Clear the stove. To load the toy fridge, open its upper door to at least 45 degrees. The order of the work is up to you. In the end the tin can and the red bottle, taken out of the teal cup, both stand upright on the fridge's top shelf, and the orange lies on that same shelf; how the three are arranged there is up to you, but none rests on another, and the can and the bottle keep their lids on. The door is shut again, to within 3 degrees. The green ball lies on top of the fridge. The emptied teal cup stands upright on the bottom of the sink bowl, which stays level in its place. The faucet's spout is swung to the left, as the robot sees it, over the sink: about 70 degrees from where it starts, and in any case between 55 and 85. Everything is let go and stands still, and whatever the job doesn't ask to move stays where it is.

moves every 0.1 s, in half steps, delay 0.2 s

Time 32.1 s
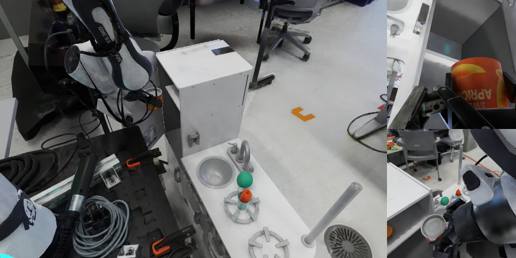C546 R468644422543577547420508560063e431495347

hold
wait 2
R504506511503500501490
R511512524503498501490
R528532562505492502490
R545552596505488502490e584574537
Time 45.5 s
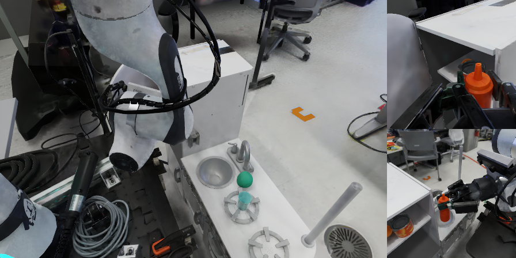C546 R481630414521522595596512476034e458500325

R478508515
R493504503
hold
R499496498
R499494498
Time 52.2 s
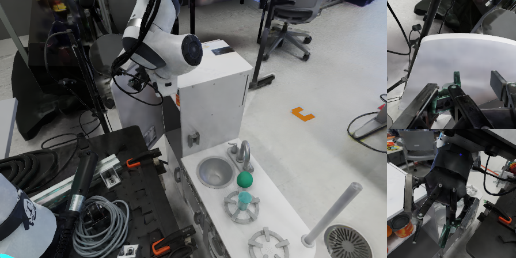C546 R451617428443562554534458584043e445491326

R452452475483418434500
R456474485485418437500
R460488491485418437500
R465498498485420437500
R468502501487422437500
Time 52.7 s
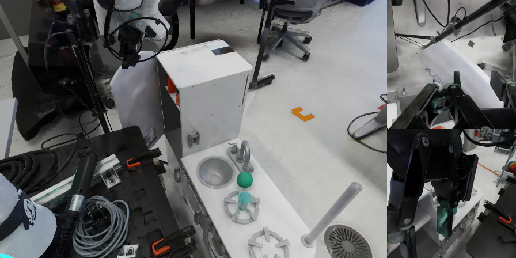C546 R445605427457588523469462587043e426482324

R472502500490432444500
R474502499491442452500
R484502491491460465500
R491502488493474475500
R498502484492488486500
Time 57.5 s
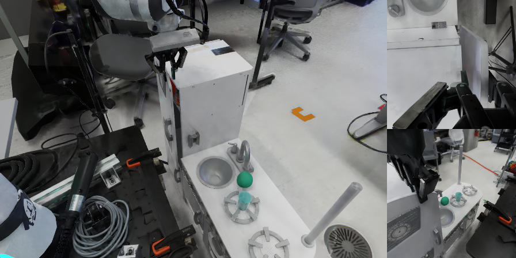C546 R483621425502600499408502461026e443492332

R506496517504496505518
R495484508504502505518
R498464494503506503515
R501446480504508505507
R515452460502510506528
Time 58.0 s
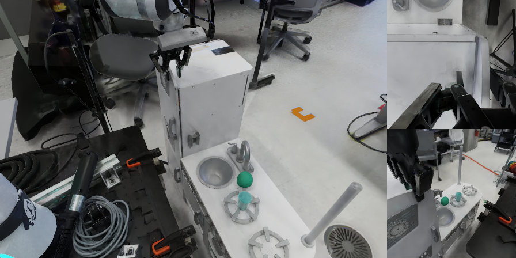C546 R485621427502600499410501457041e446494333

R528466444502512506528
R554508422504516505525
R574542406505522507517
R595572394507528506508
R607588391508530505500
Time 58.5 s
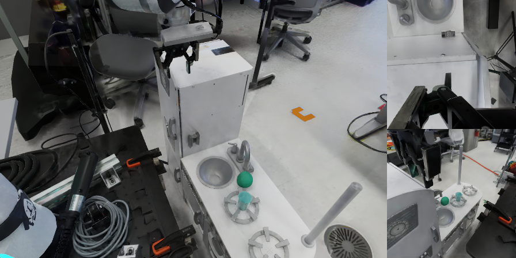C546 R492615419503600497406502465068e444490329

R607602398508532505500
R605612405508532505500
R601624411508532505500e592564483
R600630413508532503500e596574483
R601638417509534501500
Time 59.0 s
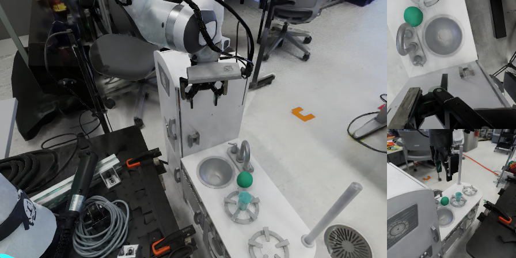C546 R512630395501600497401501485072e452494324

R605642422509536501500
R604646424508536499500
R605650426506534500500
R603652427506534500500
R602652430506534500500
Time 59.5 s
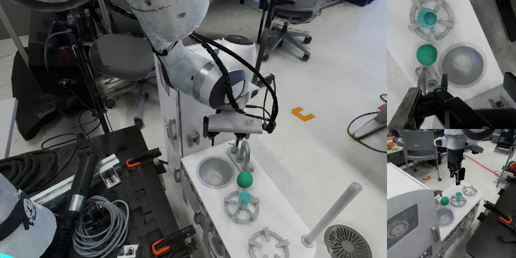C546 R527651376500600497400500505072e465504322

R593640439507530497500
R585626449507528497500
R566598471507522497500
R551572487508516499500
R535546502506510500500
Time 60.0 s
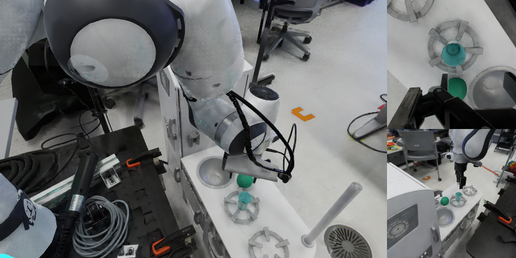C546 R544676358500600497403500526072e478523319

R523530510506506500500
R513522512506506500500
R509518512506504500500
R506518511506504500500
R504518511506504500500
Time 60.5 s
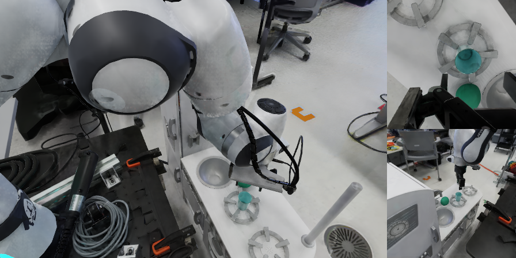C546 R548681355500600498404501529072e481530318

R504518511504504500500
R504514509504504500500
R503508507
R502502506
hold
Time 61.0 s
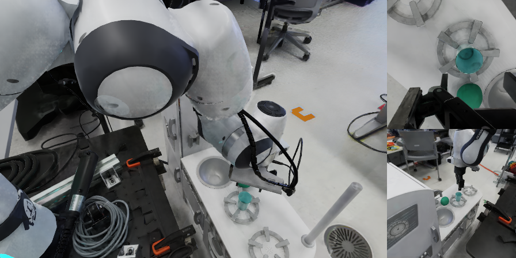C546 R549683356500600499405501531072e481532319

hold
R497496499
R497498499
R497498499
R497498499
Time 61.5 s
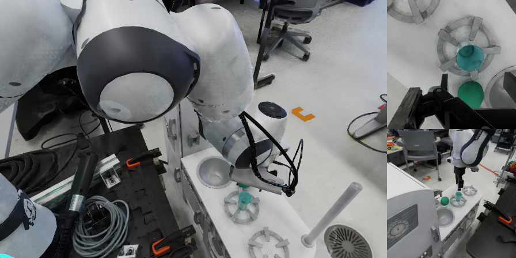C546 R549683357500600500405500532072e482533318

R497498497
R497498497
R497498497
R497498497
R497498497
R497498497
R497498497
R497498497
R497498497
R497514497
R496530495
R495572493
R497610493
R504620494
R515618499
R521592505
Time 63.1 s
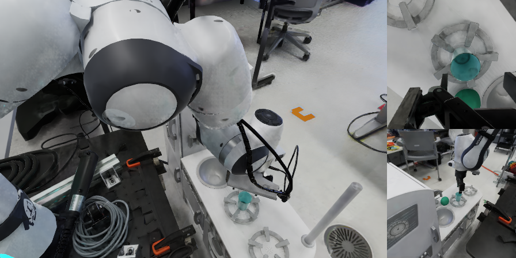C546 R546690356498600500405498532072e483536318

R526566507
R527540509498498494500
R516532509
R516524509
R515518507
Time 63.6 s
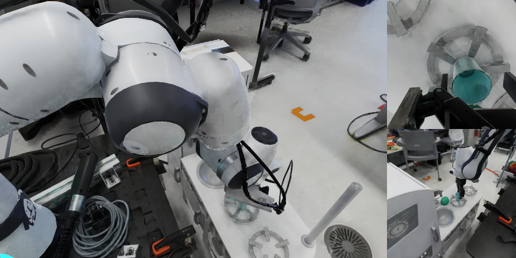C546 R546702355499600501405498532072e485547319

R515516507
R512514504
R509512501497498499460
R506508498497500499460
R502504495498500501460
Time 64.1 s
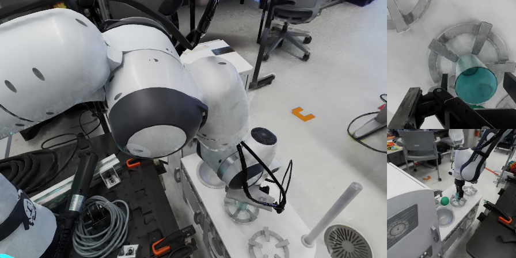C546 R548704356500600501405499531072e485550320

R500500496498500501460
R499498496498500501460
R497498497498500501460
R495500498500500500460
R496500500500500500460
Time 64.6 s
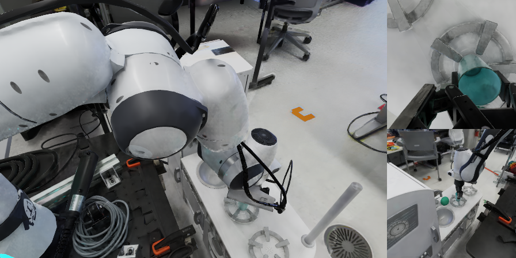C546 R549705356500600500405500531048e485551320

R496482500
R496464500
R491434505
R486404509
R466400534
R447404558
R417428602
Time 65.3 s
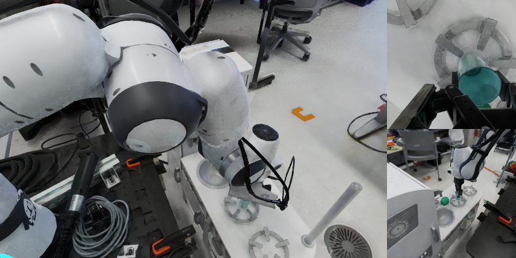C546 R550700357501600500405501530048e484548321

R395452636500500504490
R385476654
R385494661
R408516629499500503490
R432538596
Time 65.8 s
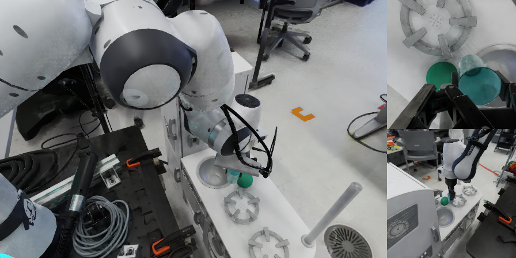C546 R537692380501600500404501529048e480539331

R465570554
R491598527
R506614511502506499490
R511618507504506499490
R514610510504506499490
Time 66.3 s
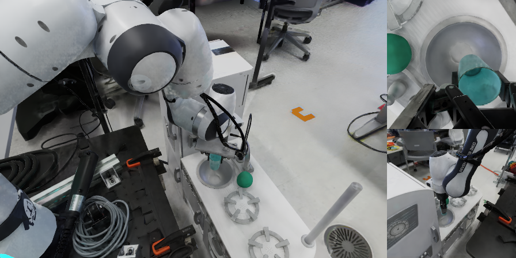C546 R524700396499600498404500527048e475546343

R515600516506504498490
R516578520505504496490
R516558520505502496490
R515542518505502496490
R515532516506502498490
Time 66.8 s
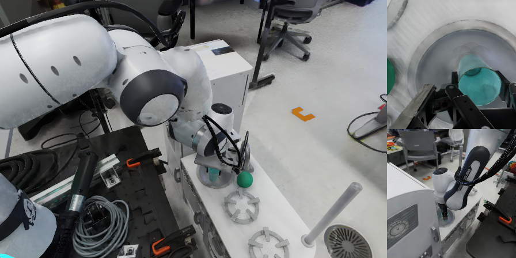C546 R524718395499600498404499529048e475562344

R513520512
R510512509
R507508508
R505504509
R503502507
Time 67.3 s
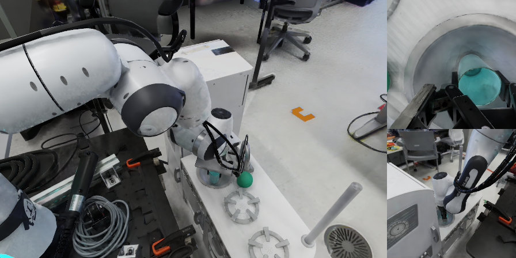C546 R525723396500600498404500529048e474569344

R503502507
R500502506
R500502506
R500502504
R500500504
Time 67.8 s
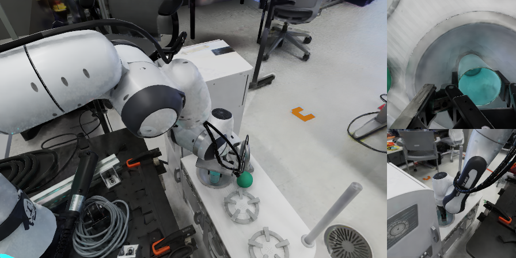C546 R526723396500600499404500529048e474569344

R498500505
R497500503
hold
hold
hold
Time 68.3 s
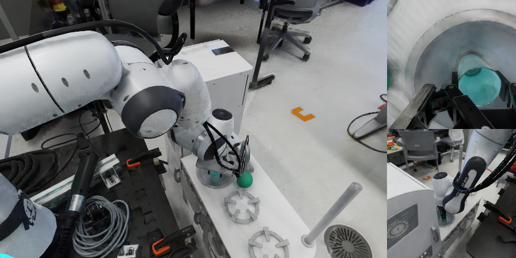C546 R526723396500600500404500529048e474570344

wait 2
R499498498500500500516
R499498498500500500516
R499498498500500500516
R499498498500500500510
R499480498
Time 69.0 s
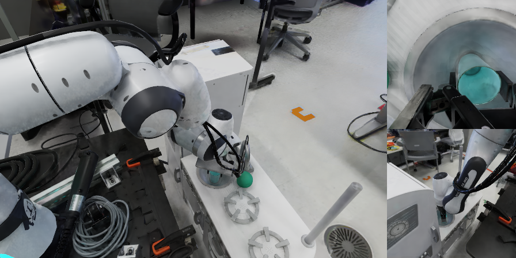C546 R526723397500600500404500529058e474570344

R499464498
R500414487
R502366476
R511318468496500501492
R519288461495500504492
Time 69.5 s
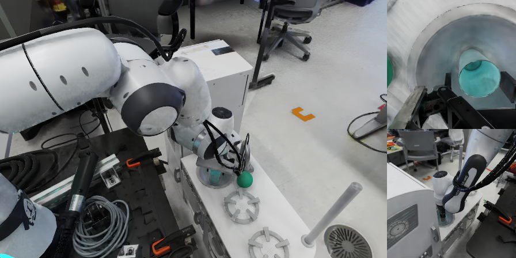C546 R527720398501600502404501529064e475566344

R531278463495500504494
R535282463494500507500
R549324466494496507500
R560366471494494507500
R570434476496494506500
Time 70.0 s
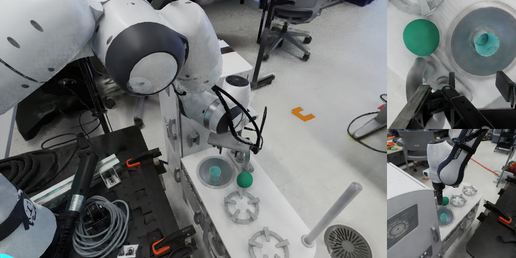C546 R538686397503600502404502530056e476541339

R577486484496494506500
R563542491498494505500
R547582499500496504500
R527592503
R517584504
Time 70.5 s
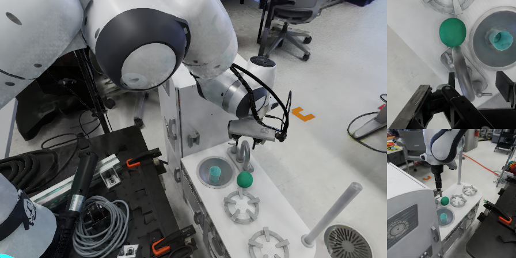C546 R551674393502600500403502525056e477536335

R507554506501510502472
R504526509501518502472
R490506512503532501475
R480498514503544501484
R468496518503550501493
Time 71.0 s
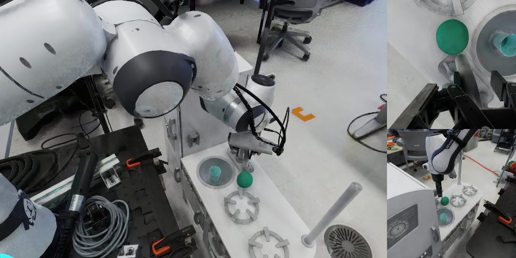C546 R550687393499600501404499529039e479547336

R459496516501552502500
R456494514499554503500
R459488511499554503500
R464484512499556503500
R466482511497556503500
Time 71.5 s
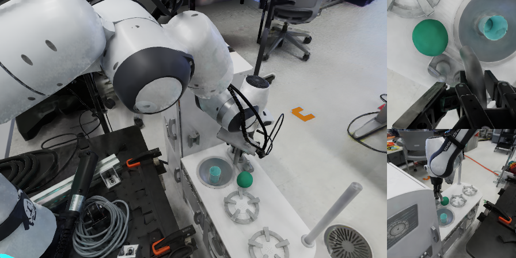C546 R545689398497600506417495555028e478547338

R469482514497556503500
R470482518497554503500
R477482513497546503500
R482484509495538504500
R489484498494524502500
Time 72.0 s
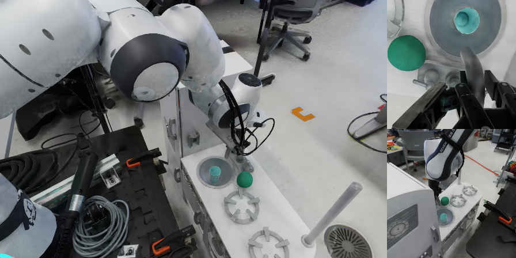C546 R539688404496599509439490579028e476546341

R495484491494516500500
R498470488494510500540
R499454485494506500540
R500434478494506500540
R501420470494504500540
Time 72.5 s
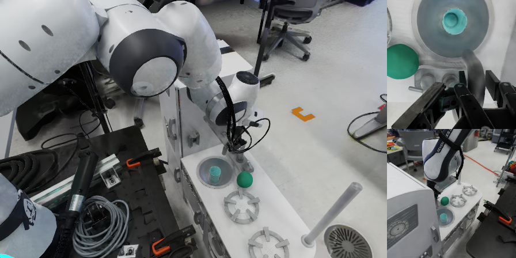C546 R538688407496599510448489585035e475544343

R516424441492504501540
R530434414493504503531
R544470389489502504522
R554504377484498504514
R552538388482494503505
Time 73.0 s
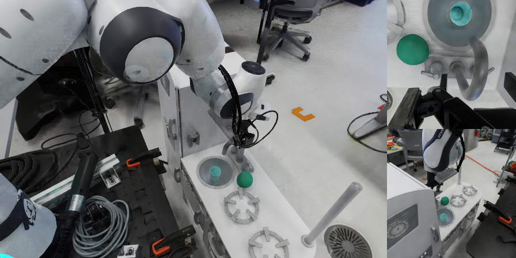C546 R542678404499599510449491586074e474538341

R549560409480490503500
R540558442484490502500
R535552463485492499500
R526534479489494498500
R522516485489496500500
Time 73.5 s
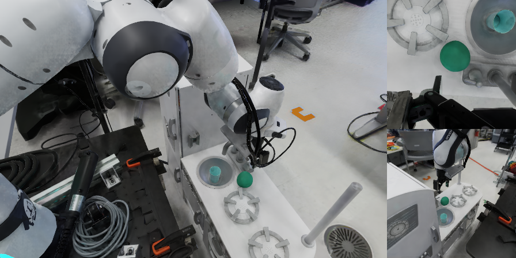C546 R552684385497600503448496585087e478541336

R517504489491496499500
R515498490491496499500
R513498489491496499500
R510498488491496499500
R508500488494498500500
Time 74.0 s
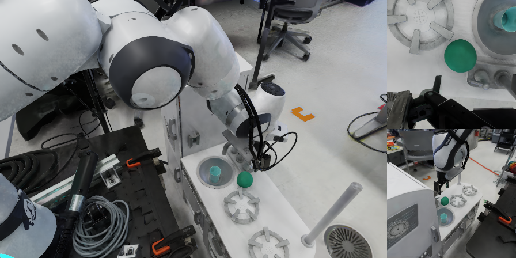C546 R553687384497600502447497585087e479545336

R506502493
R501502497
hold
hold
hold
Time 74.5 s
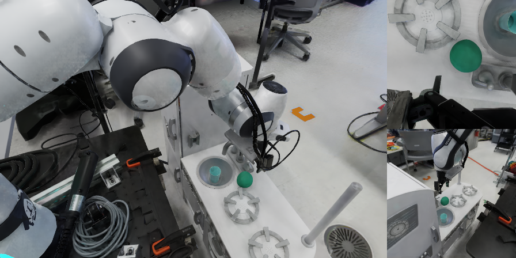C546 R555687382497600499445499583087e479546336

hold
hold
hold
hold
R499512498
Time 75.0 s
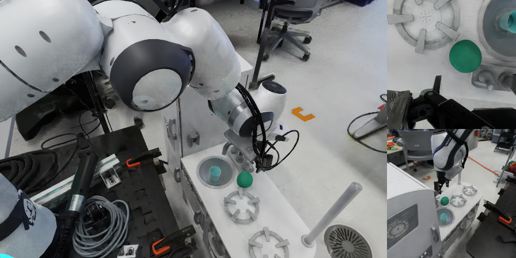C546 R555687383497600498446500584087e479547336

R499526498
R499564498
R500600500
R503622501
R506634504
R511614507
R516592509502498495500
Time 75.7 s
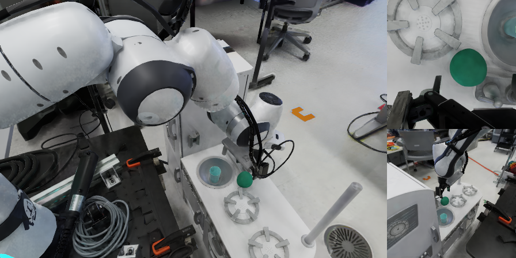C546 R552699381495600497446500584087e479556337

R519562512502498495500
R521540511502498495500
R519520510
R513510506
R510504503
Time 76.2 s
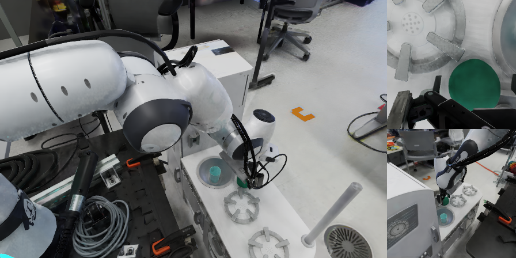C546 R552713381496600497446500584087e478572337

R506504500
R504504499502500499460
R502504499502500499460
R502506499502500499460
R502504499502500499460
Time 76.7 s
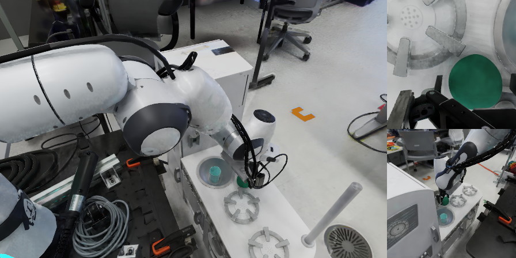C546 R554714382497600497446501584080e477574337

R503504501502500499460
R502502499502500499460
R500502500502500499460
R500502500502500499460
R500486500
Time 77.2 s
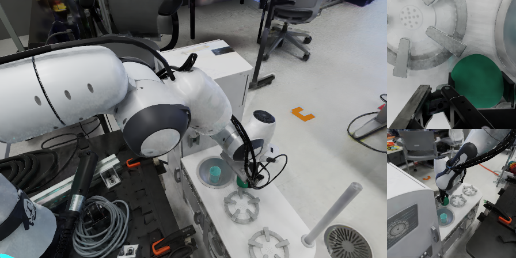C546 R554714382497600497446501584056e477574337

R500468500
R498418501
R494370502
R483320511499496503490
R468290518498494505490
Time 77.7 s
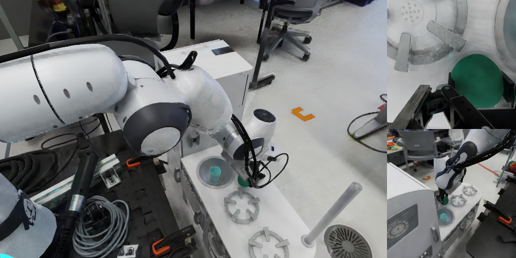C546 R555713383498600498446501584056e477573337

R448276532498488507490
R429278544495484508490
R415286553495480508490e448304509
R410296557495476508490
R409302560495476508490
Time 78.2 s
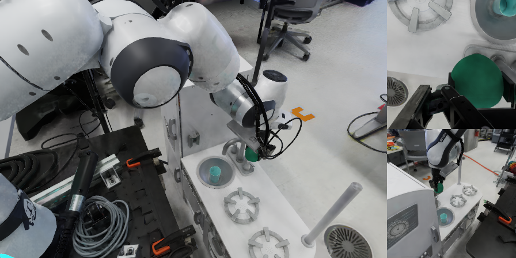C546 R558678392501600500442500582056e477545339

R411306559495476508490
R414310560496474506490
R416312560496474506490
R409320564496472506490
R403326566495470504490
